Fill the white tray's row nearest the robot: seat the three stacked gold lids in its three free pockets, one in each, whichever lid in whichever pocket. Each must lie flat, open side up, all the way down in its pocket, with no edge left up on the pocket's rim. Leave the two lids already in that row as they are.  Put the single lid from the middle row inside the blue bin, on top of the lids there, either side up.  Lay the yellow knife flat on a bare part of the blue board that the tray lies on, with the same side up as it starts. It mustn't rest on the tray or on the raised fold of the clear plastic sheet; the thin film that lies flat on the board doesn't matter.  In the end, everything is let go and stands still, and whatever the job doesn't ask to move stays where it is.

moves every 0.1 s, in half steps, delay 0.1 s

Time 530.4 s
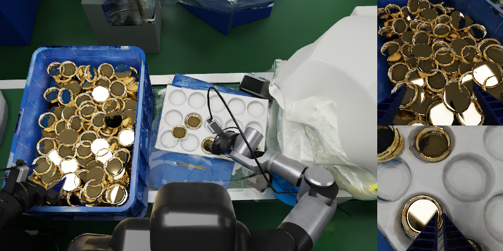C569 R525820360466585541577500564010e589729292 L393741308532560574592500461103e392698196

hold
hold
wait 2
R500488500
R500476500
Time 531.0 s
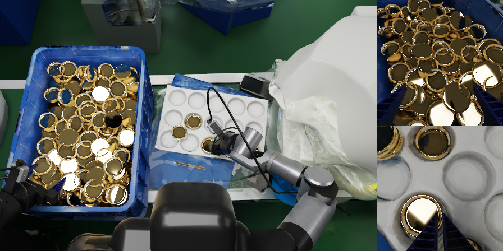C569 R525820359466585540577500564010e589729292 L393741308532560574592500461103e392698196

R493452507
R485436512
R453446525
R430466533
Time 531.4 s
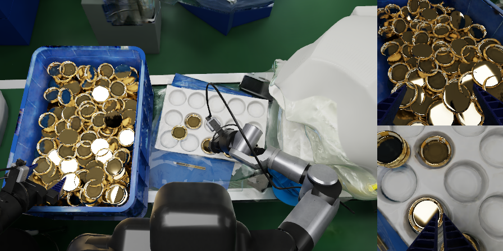C569 R523812360467585540577500564010e589726294 L393741308532560574592500461103e392698196

R405480540
R400488548e410526537
R407492545502502500506e409524529
R421492540502502502506
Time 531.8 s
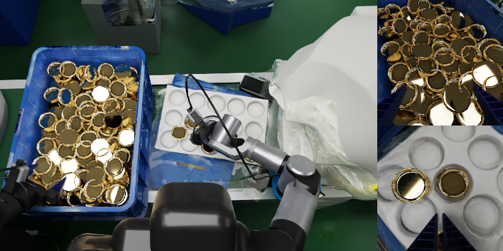C569 R504810367466585540576500565010e575729301 L393741308532560574592500461103e392698196

R450492533502502500505
R468494521
R487496513
R495496506
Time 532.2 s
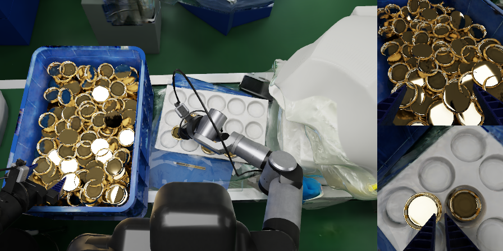C569 R494809372466585541577500564015e564730304 L393741308532560574592500461103e392698196

R500496504
R500496502
R500496502
R500496502
R500496504
R502496504
R502498502
hold
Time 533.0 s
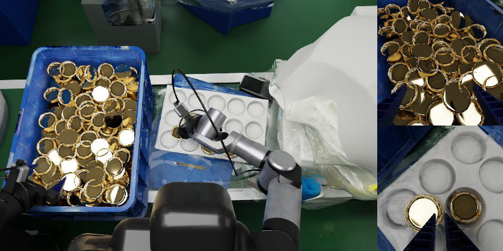C569 R494808372466585541577500564015e563730304 L393741308532560574592500461103e392698196

hold
hold
R498512500
R498524502
R498534500
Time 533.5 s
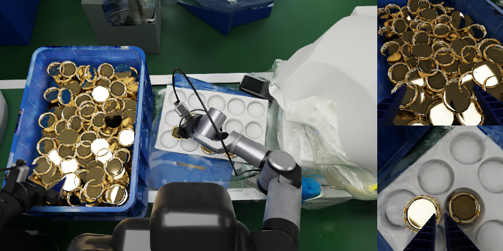C569 R494809373466585541577500564015e563730304 L393741308532560574592500461103e392698196

R500536498
R500526496
R500514496
R498508498
